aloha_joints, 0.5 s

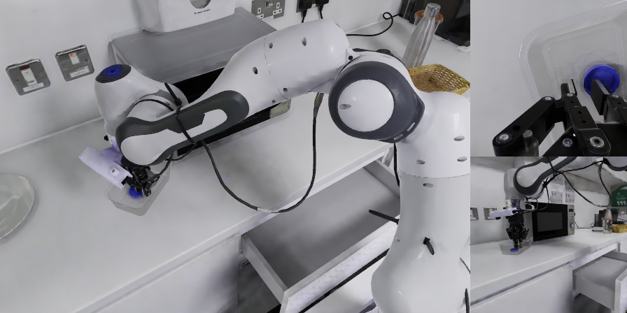R joints -10 31 46 -100 -24 121 115, 567 327 28, -1 1 -100, 94 34 -1, 25. Camera -54 444 741, 59 -38 -71, -53 -85 0
[-0.172, 0.546, 0.806, -1.737, -0.424, 2.105, 1.999, 0.28]

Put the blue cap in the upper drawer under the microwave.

[-0.133, 0.587, 0.777, -1.714, -0.462, 2.118, 2.018, 0.26]
